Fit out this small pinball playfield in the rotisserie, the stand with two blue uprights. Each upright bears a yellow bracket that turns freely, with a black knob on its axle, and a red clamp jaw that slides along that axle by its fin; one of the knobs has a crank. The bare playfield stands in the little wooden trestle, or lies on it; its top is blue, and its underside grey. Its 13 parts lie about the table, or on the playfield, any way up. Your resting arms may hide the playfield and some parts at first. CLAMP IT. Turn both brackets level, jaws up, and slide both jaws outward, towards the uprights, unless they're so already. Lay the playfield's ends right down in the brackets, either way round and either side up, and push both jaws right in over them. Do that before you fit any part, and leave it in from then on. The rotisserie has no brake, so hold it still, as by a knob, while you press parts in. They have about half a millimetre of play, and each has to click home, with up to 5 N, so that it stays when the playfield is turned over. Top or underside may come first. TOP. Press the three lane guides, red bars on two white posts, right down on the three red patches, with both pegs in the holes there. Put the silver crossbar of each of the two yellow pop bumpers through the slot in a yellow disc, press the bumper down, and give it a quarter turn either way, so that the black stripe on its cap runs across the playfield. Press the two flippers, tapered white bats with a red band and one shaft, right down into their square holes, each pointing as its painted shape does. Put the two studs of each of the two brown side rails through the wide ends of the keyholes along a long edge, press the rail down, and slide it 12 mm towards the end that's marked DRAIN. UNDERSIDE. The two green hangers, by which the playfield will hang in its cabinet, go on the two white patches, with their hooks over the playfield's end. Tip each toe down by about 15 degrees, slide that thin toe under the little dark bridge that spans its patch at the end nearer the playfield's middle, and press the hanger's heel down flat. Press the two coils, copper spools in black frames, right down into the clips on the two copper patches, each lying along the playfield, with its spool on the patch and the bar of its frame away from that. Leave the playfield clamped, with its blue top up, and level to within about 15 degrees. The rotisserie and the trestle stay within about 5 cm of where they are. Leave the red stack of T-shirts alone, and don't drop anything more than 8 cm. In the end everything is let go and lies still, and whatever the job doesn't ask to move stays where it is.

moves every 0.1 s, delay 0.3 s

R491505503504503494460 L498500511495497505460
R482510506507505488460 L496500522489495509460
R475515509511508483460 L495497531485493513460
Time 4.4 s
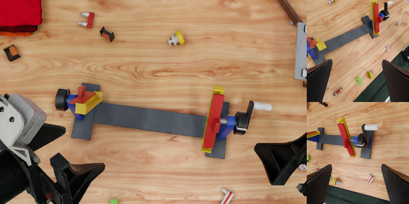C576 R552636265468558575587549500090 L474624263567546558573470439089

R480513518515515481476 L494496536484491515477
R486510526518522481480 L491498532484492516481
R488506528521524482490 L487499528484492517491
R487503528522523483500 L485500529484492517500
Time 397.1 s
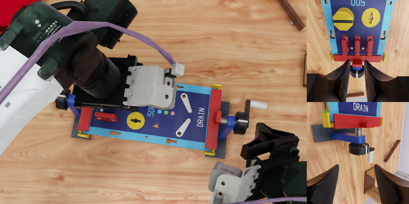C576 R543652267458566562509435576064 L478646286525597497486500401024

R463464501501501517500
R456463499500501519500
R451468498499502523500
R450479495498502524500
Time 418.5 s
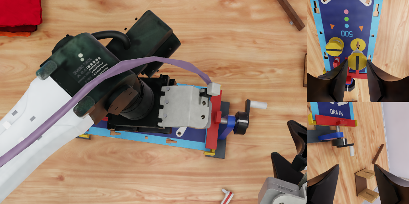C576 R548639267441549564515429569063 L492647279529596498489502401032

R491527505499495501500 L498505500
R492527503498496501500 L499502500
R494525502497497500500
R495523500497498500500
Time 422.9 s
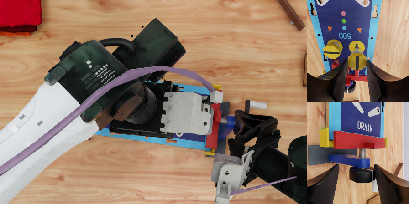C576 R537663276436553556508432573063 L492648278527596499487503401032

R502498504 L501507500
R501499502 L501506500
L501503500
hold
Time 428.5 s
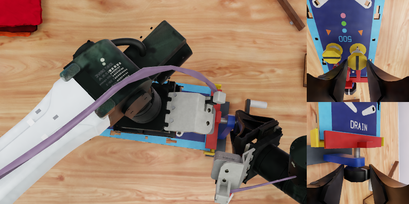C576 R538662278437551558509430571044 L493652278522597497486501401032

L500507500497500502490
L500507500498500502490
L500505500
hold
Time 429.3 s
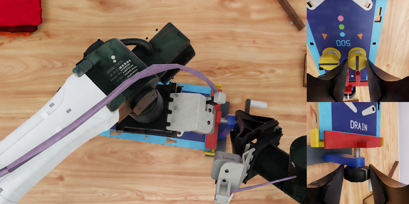C576 R538662278437551558509430571044 L493656278520598495487498401032

L500497500
L500497500
L500497500
L500497500
L500497500
L500499499
L499501499
L499503498
L498505498500501500490
L498507497
L498508497
L498508497
L498508497
L498508497
L498508497
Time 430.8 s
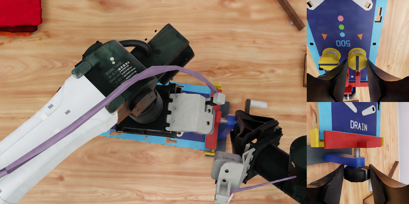C576 R538662278437551558509430571044 L492656278521598496487499401032

L498508497
L498508497
L498508497
L498507497498501502490
L498507497497501502490
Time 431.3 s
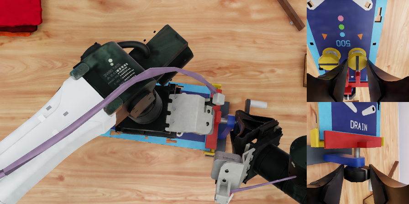C576 R538662278437551558509430571044 L492656278522598497487500401032

L498507497497501502490
L498507497497501502490
L498507497497501502490
L498507497497501502490
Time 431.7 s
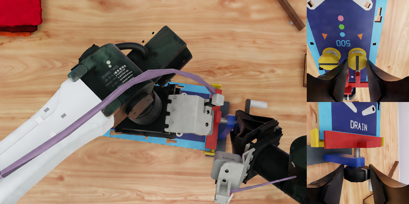C576 R538662278437551558509430571044 L492656278522598497487500401032

L498507497497500502490
L498507497497500502490
L498507497497500502490
L498507497497500502490
L499505498498493502490
L499504499499485502490
L499504500499478502490
L499503501499473501490
L499503501499471501490
L499503501499469501490
L499503501499468501490
L499503501499467501490
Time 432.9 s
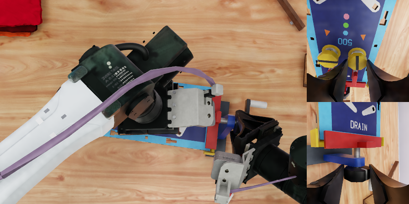C576 R538662278437551558509430571044 L493656279522598501504500400032

L498503501499467501490
L498503501499467500490
L498503501499466500490
L498503501499466500490
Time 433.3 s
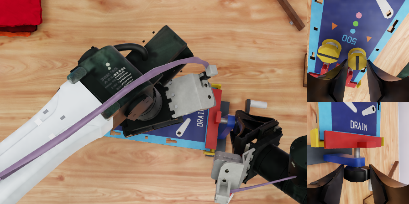C576 R538662278437551558509430571044 L493656279520598507532501405032

L498503501499467500490
L498503501499467500490
L498503501498467500490
L498503501498467500490
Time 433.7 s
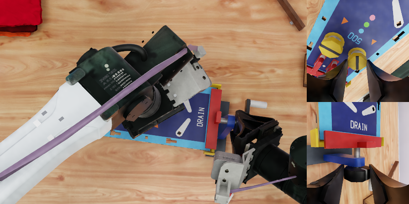C576 R538662278437551558509430571044 L492656280517598513557501418032

L497503501498467500490
L497503501498467500490
L497503500498467500490
L498503500498467500490
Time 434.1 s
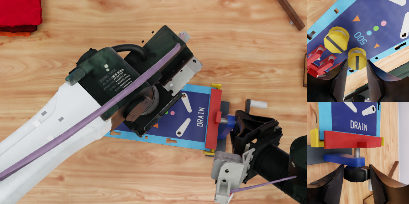C576 R538662278437551558509430571044 L492656280514598517574502433032

L498503500498466500490
L497503500498466499490
L497503500498466499490
L498503499498467499490
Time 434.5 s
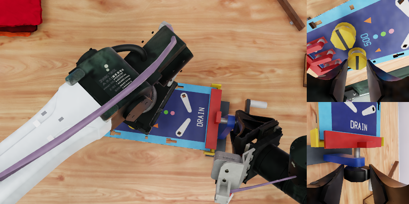C576 R538662278437551558509430571044 L492656280508597521591502457032

L499503499498475500490
L499503498497482500490
L499503499497488500490
L499503499497492500490
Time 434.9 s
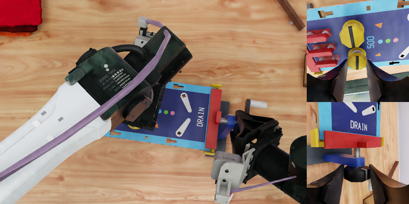C576 R538662278437551559509430571044 L491656281503597524598501480032

L500503499497494500490
L500503499497495500490
L500502499498496500490
L500503499497496501490
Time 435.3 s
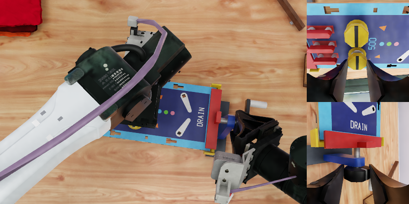C576 R538662278437551558509430571044 L491656281503597524599501485032

L500503499497496501490
L499502499498496501490
L499502499498496500490
L499502499498496500490
L499503499498496501490
L500502500498497500490
L500500499499499500490
L500500500
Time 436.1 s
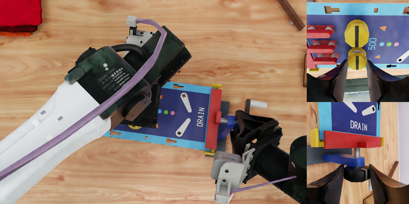C576 R538662278437551558509430571044 L491656281502597524599501486032

L500499499500501500490
L500499500500501500518
L500499500500501500518
L500499500500501500517
L500496501
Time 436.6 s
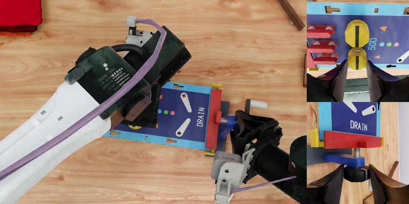C576 R538662278437551558509430571044 L491656281502597524599501487032

L501493503
L501492503
L501492503
L501486503
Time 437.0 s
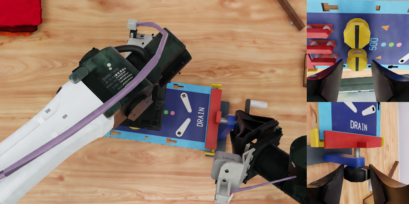C576 R538662278437551558509430571044 L491657280501598521599501486049

L501480502
R500500500500500501520 L501474503
R500500500500500501520 L501471503
R509493491500500500520 L500469501
R521485484502501498500 L499469500
R524484486504502497500 L498477499
R531487483501502494500 L498488499
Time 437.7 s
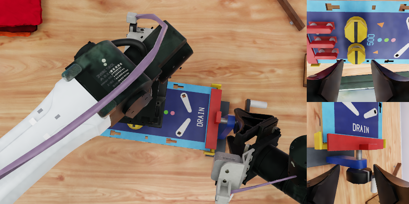C576 R537662275434551555510433574063 L492649281504597523599500486049

R534496480495501490500 L497499498498500502500
R532502482493501488500 L498502499
R533505483489500486500
R532514483485499484500 L502501502
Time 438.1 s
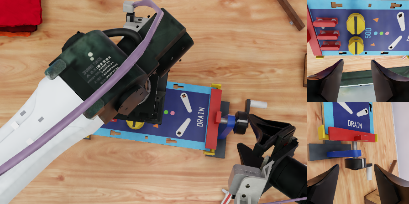C576 R545656271435550557514433573063 L491644280504597523599500486049

R538522485480500482500 L502501502
R539526484478499481500 L502500502
R538526482477498481500
R537524481478497481500
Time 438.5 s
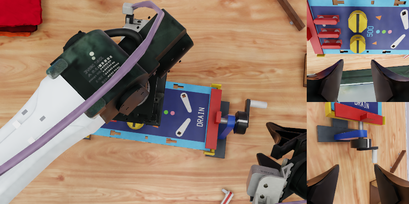C576 R552657268441561552512443581063 L491645280503597522599500486049

R537523481478496481500
R540522481478497480500
R533515485485496482500
R533514486486496482462
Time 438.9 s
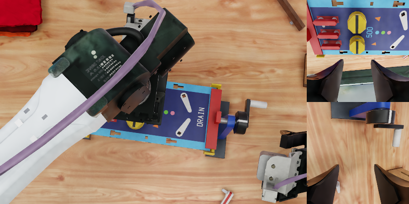C576 R562666264450580533508466594063 L491645280503597523599500486049

R532512486487496483462
R534510488487496483472
R529507490490496485500
R526507489491495486500
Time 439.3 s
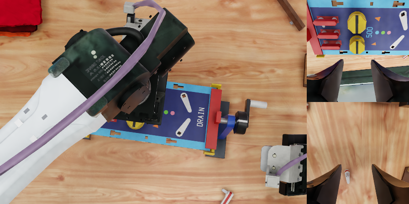C576 R568671261457588519507482598027 L491645280503597523599500486049

R524504489493495487500
R524504490492495487500
R524504490492495487500
R523503490492495488500
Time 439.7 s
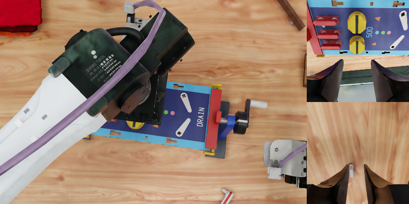C576 R571673260461591512506489599026 L491645280503597523599500486049

R523503490492495488500
R523503490492495488500
R520502490493495489500
R518500491495494490500
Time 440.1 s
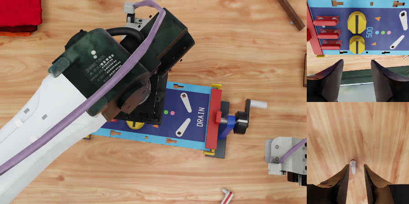C576 R574675260465593507507495600026 L491645280503597523599500486049

R515498492497494491500
R514497492497494492500
R514497493497494492500
R514497493497494492500
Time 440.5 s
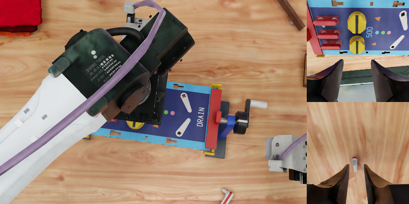C576 R576676259467594504507498600026 L491645280503597523599500486049

R513498493498495493500
R510500494498496494500
R506500495499497496500
R503500498
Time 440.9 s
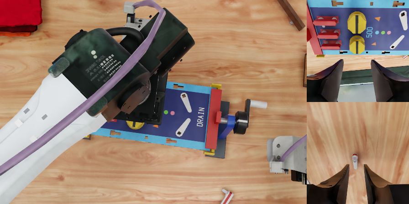C576 R578675259471596502504499600026 L491645280503597523599500486049

hold
hold
hold
hold
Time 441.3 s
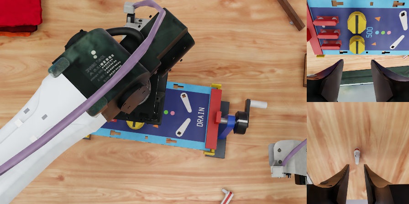C576 R580676257474597500501500600026 L491645280503597523599500486049

hold
hold
R498500499
R498501499
R498501499
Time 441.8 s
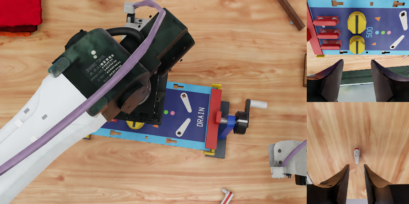C576 R580675258475597501501500600026 L491645280503597523599500486049

R498501499
R498501499
R498508499499501501500
R498513500
R498515500
R498518499
R498517500
R498517500
R498516501
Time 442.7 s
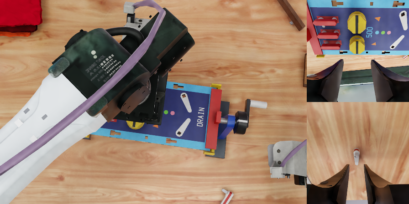C576 R580677257475597501502500600026 L491645280503597523599500486049

R497516500
R497515500
R497513500
R497510500
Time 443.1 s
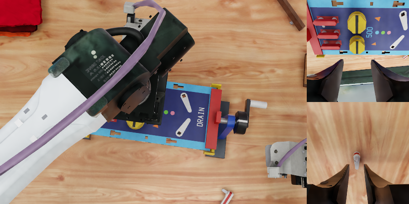C576 R580681258475597501502500600026 L491645280503597523599500486049

R497507500
R497506499
R497506497
R497506497
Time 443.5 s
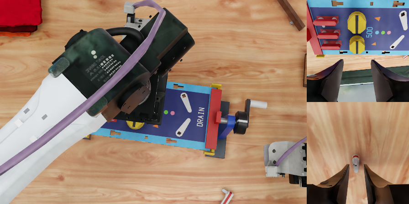C576 R580682258475597502502499600026 L491645280503597523599500486049

R497504498
R498501500
hold
hold
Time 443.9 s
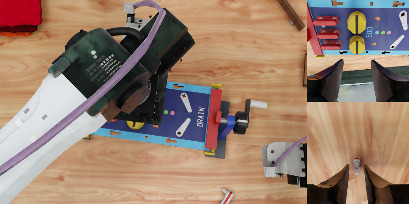C576 R579684257474597500502500600026 L491645280503597523599500486049

hold
hold
R500500500499501500474
R500500500499501500474
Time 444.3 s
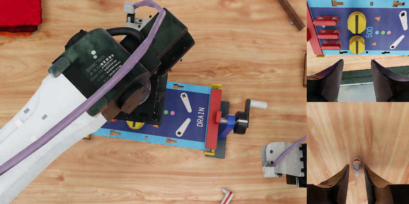C576 R579684257474597500502500600026 L491645280503597523599500486049

R500500500499500500483
R501500499499500500495
hold
hold
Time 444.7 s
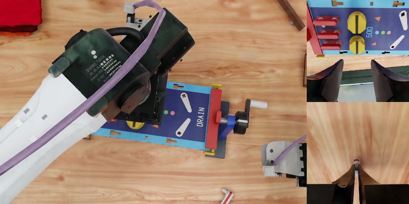C576 R579684258474596500503501600005 L491645280503597523599500486049

hold
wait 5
R500486500 L502496499497497494480
R500473500 L505492497495494487480
R496459502503500501495 L507488496492491482485
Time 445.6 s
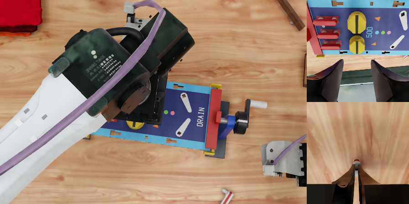C576 R579684257474596500503501600005 L491645280503597523599500486049

R493449504508500501495 L506485495492489479500
R492457501508500502495 L504483495493490482500
R483461499512501504495 L506481493493490480500
R474466499515502507495 L509479492492490478500
